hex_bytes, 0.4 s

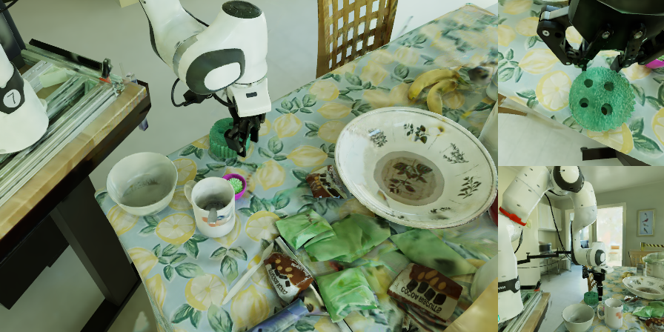R -4 725 654, 3 100 -1, -52 1 -86, 47. Camera 749, 0 77 63, 100 0 0

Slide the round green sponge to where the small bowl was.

80B8037E680080080072C
